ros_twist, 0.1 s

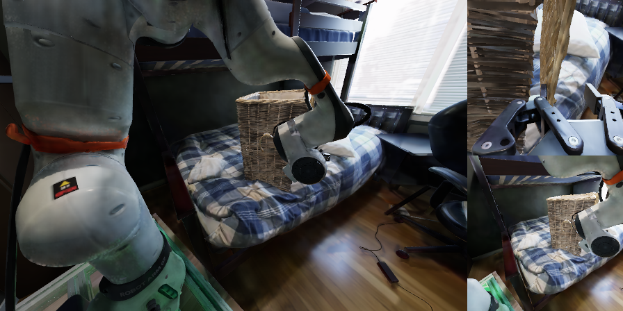R 649 -185 235, 93 19 -33, 23 -97 8, 52. Camera 24 -305 550, 65 60 -46, 64 -76 -9

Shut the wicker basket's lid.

twist: {linear: {x: 0.015, y: -0.034, z: 0.006}, angular: {x: -0.14, y: -0.01, z: -0.02}}
gripper: {position: 0.053}
